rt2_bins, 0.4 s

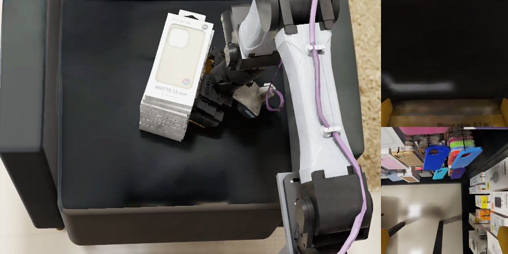R 274 -254 617, 47 0 -88, -1 -100 -1, 93. L -89 585 18, -35 12 -93, -37 -93 1, 92. Camera -271 14 1236, 11 38 -92, 99 -9 8

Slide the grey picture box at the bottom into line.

0 128 128 128 128 128 128 0 133 128 133 128 128 128 0
